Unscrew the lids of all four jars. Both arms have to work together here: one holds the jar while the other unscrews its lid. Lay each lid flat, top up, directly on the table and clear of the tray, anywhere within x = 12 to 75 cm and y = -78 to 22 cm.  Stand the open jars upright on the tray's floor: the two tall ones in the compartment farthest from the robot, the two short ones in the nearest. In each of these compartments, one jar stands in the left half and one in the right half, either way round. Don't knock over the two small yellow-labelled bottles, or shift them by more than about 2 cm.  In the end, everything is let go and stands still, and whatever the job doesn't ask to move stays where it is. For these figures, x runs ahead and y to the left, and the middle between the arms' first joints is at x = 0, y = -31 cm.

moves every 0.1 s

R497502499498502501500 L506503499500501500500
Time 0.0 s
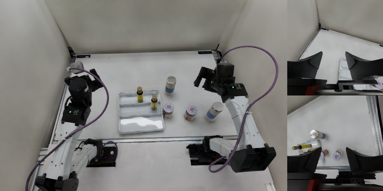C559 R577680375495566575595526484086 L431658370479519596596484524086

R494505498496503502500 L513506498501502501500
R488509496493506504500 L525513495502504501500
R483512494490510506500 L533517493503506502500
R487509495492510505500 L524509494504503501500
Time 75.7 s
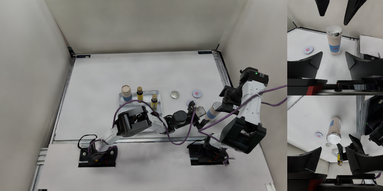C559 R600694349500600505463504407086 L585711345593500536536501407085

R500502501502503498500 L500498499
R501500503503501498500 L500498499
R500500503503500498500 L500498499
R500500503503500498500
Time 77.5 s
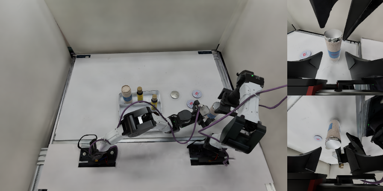C559 R600700349500600502461502408086 L593712347593496536536500407085

R501509502498500500500 L516515506498500504500
R501508502 L516512507498500504500
R501506502 L511513505498500505500
R501505501 L509516505498500505500
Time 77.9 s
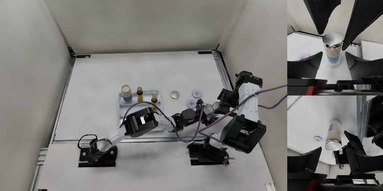C559 R600702350501600502461502408086 L598711349593494536536500407085

R501503500 L507518505498500506500
R500503500 L508518505498500505500
R500503499 L506517505498500505500
R500503499 L507516505498500505500
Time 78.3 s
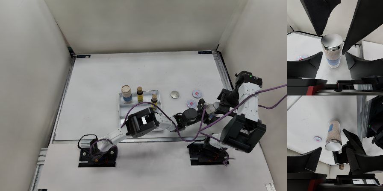C559 R600702350501600501461501408086 L600712350593495536536500407085

L507515505498500505500
L505515505498500505500
L502515504498500505500
L500516503498500505500
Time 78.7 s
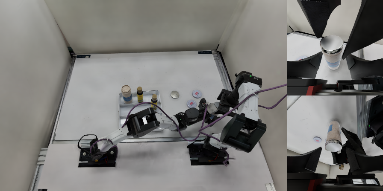C559 R600702350501600500461501408086 L602712350593496536536500407085

L500516503498500504500
L500515503499500504500
L500514503499500504500
L499513503499500504500
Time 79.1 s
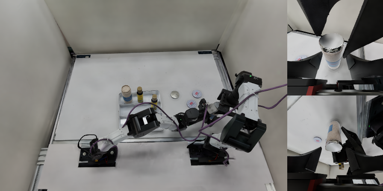C559 R600702350501600501461501408086 L602714351593497536536500407085

L499509503499500503500
L500506501
R498499499 L500503500
R498499499 L501501498
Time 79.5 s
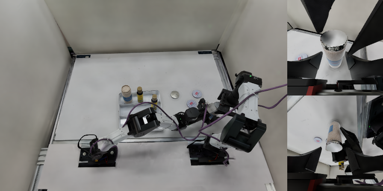C559 R601703350502600501461501408086 L601716352593500537537500407085

R498499499 L501499497
L501500497
L501500497
L501500497
L501499498
hold
R499499500500500501460 L500500499500501500460
R499499500500500501460 L500500499500501500460
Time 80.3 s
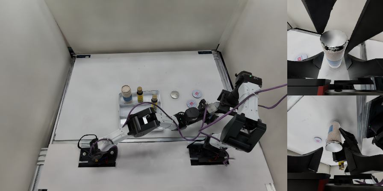C559 R600703350501600500461501408066 L602716351593500536536500407066

R500499501500500501460 L500500499500500500460
R500500501500500500460 L499500501500499500460
R500499501500500500460 L499500501500499500460
R500499501500500500460 L499500502500499500460
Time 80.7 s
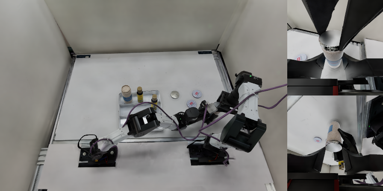C559 R600703350501600500461501408057 L602716351593500536536500407058

R500499501500487500490
R500499501500474500490
R500499501500452500490
R501500500500434499490
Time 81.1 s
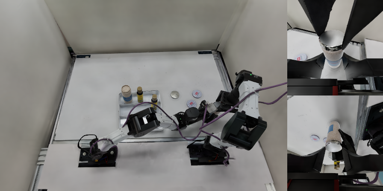C559 R600702350500600500480500402057 L602716352593500536536499407059

R501500500500421499490
R501500499501414498490
R501499499501412498490
R501500499501413498490
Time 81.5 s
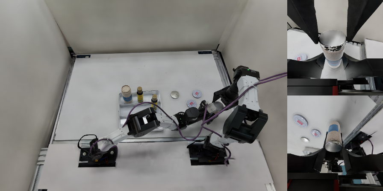C559 R600703351500600499552500414057 L602716352593500536536499407059

R501500500501425498490
R501500500501437499490
R501497500501458499490
R501494500501473500490
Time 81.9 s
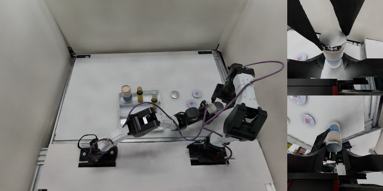C559 R600703351501600500589499454057 L602716351593500536536500407059

R501490501501485500490
R500487501501491500490
R500484501501494499490
R500486501501496499490
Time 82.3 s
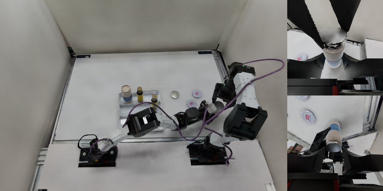C559 R600700351500600500592500461057 L602716351593500536536500407059

R500487501501496499490
R501487502501497499490
R501486504502497498490
R501488505503497498490
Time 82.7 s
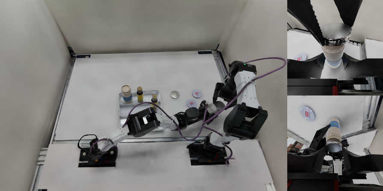C559 R600698350499600498592500461057 L602716351593500536536500407059

R501492504503497498490
R502494504503497498490
R502495505503497498490
R502495505504497498490
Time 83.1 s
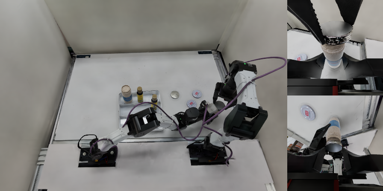C559 R600697349499600497592500462057 L602716351593500536536500407059

R502495506504497498490
R502495505503498498490
R502496505503498498490
R502497503
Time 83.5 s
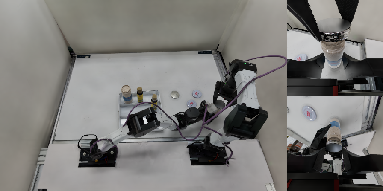C559 R600696350500600499593500464057 L602716351593500536536500407059

R501499502
hold
hold
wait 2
R504498508 L500500500500500500528
